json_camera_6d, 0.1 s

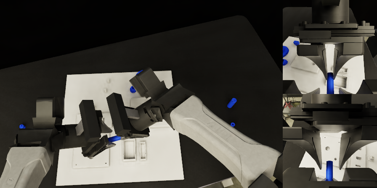R -49 118 690, -73 48 49, -28 -86 43, 12. L -89 126 685, 82 2 57, 28 86 -43, 39. Camera 777, 0 -44 -90
{"right": {"position": [-0.049, 0.118, 0.690], "rotation": [-0.626, -0.175, -0.760, -0.283, -0.857, 0.430], "gripper": 0.012}, "left": {"position": [-0.089, 0.126, 0.685], "rotation": [0.499, -0.511, -0.700, 0.281, 0.859, -0.427], "gripper": 0.039}}

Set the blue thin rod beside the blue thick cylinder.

{"right": {"position": [-0.049, 0.118, 0.690], "rotation": [-0.626, -0.176, -0.760, -0.281, -0.858, 0.430], "gripper": 0.000}, "left": {"position": [-0.089, 0.126, 0.685], "rotation": [0.498, -0.514, -0.699, 0.283, 0.858, -0.429], "gripper": 0.037}}
